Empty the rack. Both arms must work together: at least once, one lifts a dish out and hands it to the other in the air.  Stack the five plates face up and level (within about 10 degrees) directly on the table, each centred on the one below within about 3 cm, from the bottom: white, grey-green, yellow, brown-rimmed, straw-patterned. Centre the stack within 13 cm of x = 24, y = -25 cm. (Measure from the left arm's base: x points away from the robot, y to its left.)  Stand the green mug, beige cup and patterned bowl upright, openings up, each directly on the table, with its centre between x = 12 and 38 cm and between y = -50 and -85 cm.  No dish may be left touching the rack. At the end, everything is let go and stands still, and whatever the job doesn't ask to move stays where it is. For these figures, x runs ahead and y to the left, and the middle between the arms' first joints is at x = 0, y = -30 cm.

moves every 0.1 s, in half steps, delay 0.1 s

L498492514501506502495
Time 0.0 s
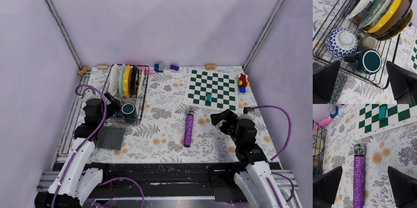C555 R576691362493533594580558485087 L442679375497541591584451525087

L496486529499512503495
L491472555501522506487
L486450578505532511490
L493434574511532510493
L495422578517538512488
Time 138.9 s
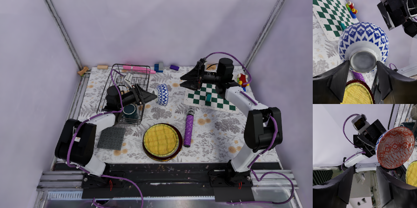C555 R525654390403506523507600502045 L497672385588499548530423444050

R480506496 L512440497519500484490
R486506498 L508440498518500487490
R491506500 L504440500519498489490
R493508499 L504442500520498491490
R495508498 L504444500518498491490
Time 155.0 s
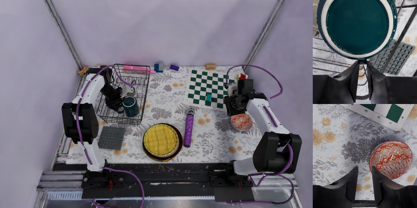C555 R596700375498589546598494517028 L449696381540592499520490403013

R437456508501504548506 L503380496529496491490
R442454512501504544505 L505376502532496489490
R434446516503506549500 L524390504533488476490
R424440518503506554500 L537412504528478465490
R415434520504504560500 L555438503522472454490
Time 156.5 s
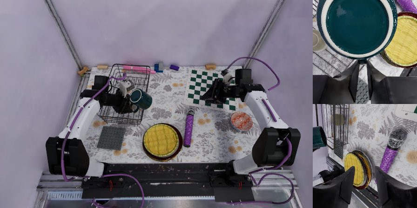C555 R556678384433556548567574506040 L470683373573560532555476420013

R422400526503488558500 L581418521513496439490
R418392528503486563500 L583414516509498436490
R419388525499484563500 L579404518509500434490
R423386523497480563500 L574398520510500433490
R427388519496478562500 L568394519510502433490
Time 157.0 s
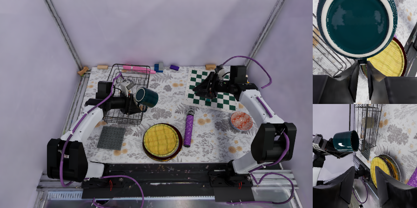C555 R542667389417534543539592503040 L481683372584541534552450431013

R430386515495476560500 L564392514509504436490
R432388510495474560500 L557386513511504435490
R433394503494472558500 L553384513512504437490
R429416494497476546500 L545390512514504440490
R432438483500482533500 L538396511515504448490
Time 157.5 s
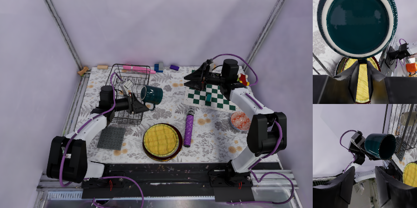C555 R528653393406507532506600497040 L490678371592517534535426443013

R440452480504488522500 L530404512519502456490
R459462484505492515500 L521410512523500465490
R469474495506498508500 L517414512524498467490
R476486500504502505500 L514418511522496467490
R474490501 L514424511523494469490
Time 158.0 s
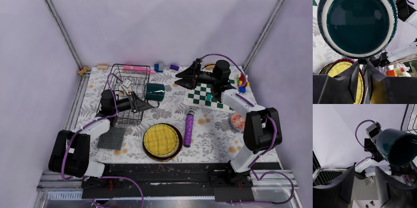C555 R519648389403498526497600496040 L493674371594502534520416449013

R476490500505502502500 L512428512522492472490
R481490502505502502500 L509428514526490475490
R491492504505502502500 L506424517523486469490
R496490506507504501500 L504422518520480464490
R501488506507502501500 L505426520519480465490
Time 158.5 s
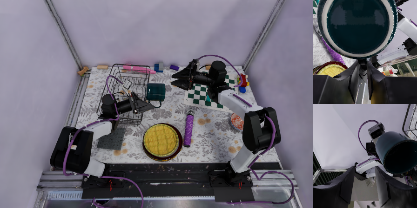C555 R515648388403498526497600495040 L495672369594494534511411455013

R500490504507502501500 L502424519521480466490
R499490503507502501500 L499418521524478467490
R499488503507502501500 L496420520528480471490
R501490502507500501500 L495424518531482477490
R501490502507500501500 L495428518532484483490
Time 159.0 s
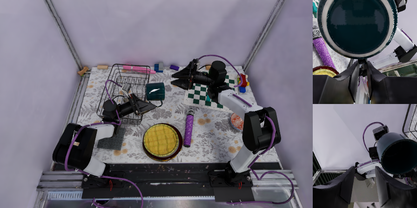C555 R515648389404498527497600496040 L497670369591487540503408461013

R500492500 L495434518533486485490
R500492500 L495436518532486487490
R500494500 L494438516532486487490
R500494500 L495440513530488488490
R501496502 L496444511528490489490
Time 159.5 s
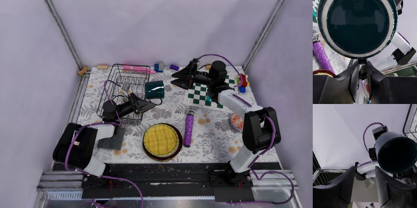C555 R515647389404497527496600497040 L496668371589483543502409459013

R500496500 L496452506525494493490
L497458504522496494490
L498468501518500496490
L500478500513500498490
L500490500506500499490
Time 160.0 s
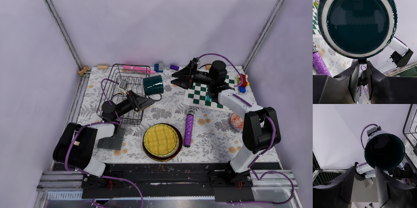C555 R515647389404497527496600499040 L496662372587475543500414450013

hold
L500506500
L500508500
L500508500
L500508500
L500508500
L500508500
L500506500
L500508500
L500506500
R485494505500498496500 L500506500
R467488509501496493500 L500506500
R452484511499496489500 L500506500
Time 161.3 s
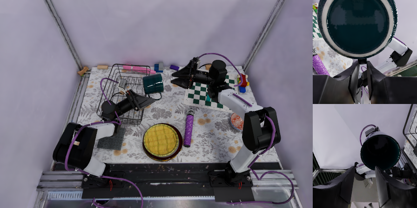C555 R514645390403497526497600501040 L496662372587475543500414449013

R445492510496496486500
R462508509492500488500
R469520508490502489500
R471528505489504492500
R470522503490504494500
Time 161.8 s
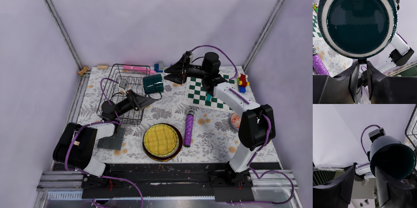C555 R506642390402501522501600502040 L496662372587475543500414449013

R469516499494504496500
R478510501495504498500
R481508502496504497500
R482508504496504497500
R479508503496504497500
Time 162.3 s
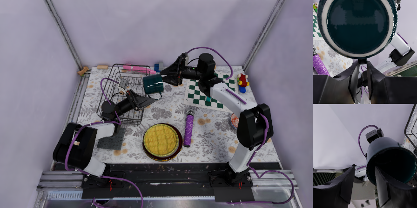C555 R502643389402502522502600501040 L496662372587475543500414449013

R478508501496504497500
R485508501495504498500
R490508502495504498500
R495508504495504498500
R498508505495504498460
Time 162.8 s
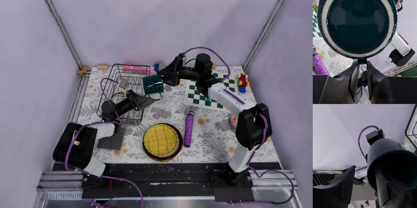C555 R499643389403502522502600501040 L496662372587475543500414449013

R497508504495504498460
R497508504495502498473
L501506497
L501504497
L501504497
L501504497
L502506499
L502504499
L501504497
L502504499
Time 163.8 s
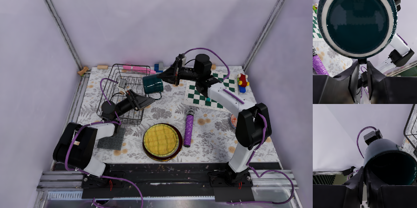C555 R499645389403503523503600500006 L496661372586474543500414449013

L502504499
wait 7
L500502500501500502524
R500496500 L500502500501500502524
R500496500 L500502500500500500521
R501492493507496501496
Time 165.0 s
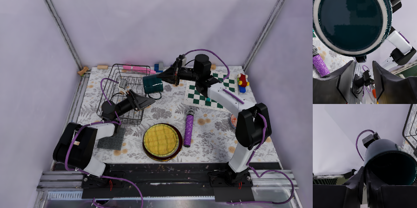C555 R499646391404505527504600495006 L496662372587475543502415447036

R501490488510494502496 L498496501494500496500
R501490488510494502496 L498496501494502496500
R501490488510494502496 L500496500494502496500
R501490488510494502496
R500490491508494503496
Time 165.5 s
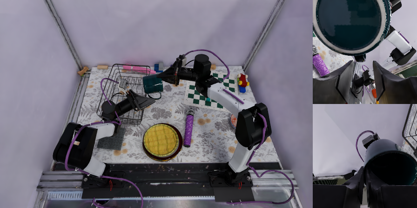C555 R499646391403505526504600496006 L496662371587475543501414448036

R501492493507496501496 L483504492
R501494497 L466508485
R517496503 L441518473499498503500
R535496508 L424522465501496506500
R537496509 L435514466503498507500
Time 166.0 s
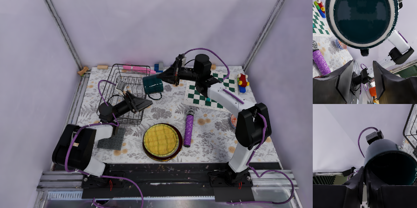C555 R499645389403504522504600500006 L489665369586477545502412452036

R558506506502506490496 L454518486500492518506
R576514502506510480496 L469530508491486528506
R584534482507512468496 L471546532484478536513
R587546463507514459496 L470556549479474541509
R568550457504510463496 L476556556480476536506
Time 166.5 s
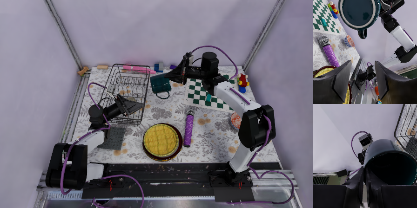C555 R510647391404511528513599507006 L482666368585488551516413454050

R564568452501510460496 L474556563480476536508
R567584455498512459496 L471554560480474536507
R570592460496514458496 L470542558484476536506
R577590457496514458496 L468538559485476538507
R579584452497512457496 L467540557485478538507
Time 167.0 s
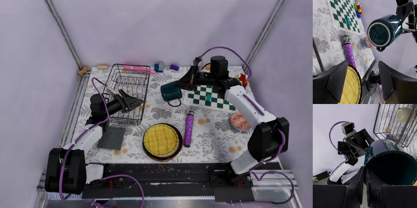C555 R520655383410528534534593512006 L479673377579510561537413467059

R575578449498510459496 L470542554484480536505
R578580445497508457496 L469546552480480538507
R579580443497506455496 L469546548479482541506
R577580444494504459496 L472538544481484540500
R581582442493504457496 L471536542481484540506
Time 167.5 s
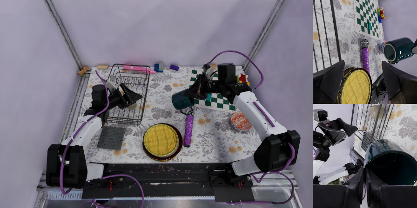C555 R533664377421545541555582516006 L474677386566531568557420482070

R584584438490504456496 L474540539479486541506
R577578439491502458496 L477538535480488538500
R580578436490502456496 L474536534479488541500
R582580435489502454496 L473534533479488541500
R578576436487502458496 L474530530481490540500
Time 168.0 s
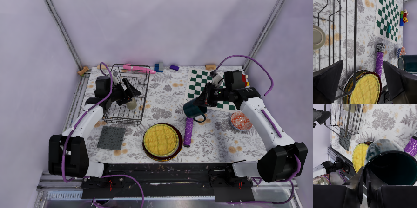C555 R545673370434560544573567517006 L470681392553551568572431496075

R583576437486500456496 L472530529479490541505
R586578435487500453496 L471532527478490542505
R578574436487500458496 L474528524479490539500
R583576432486500456496 L473528522479490539500
R585574431485498454496 L471530518476490542500
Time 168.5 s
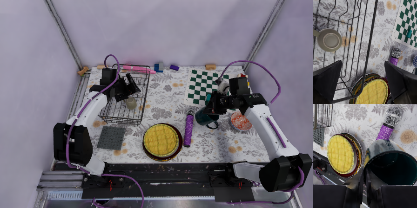C555 R557681363450573546586548518006 L467684397537568563584447508080

R578570436484498457496 L473526517479492539500
R582574435483498455496 L470528516477490540500
R586578433482498453496 L467530514475490541500
R580574436481500456496 L469526510476490538500
R580578436482500453496 L469528510475490541500
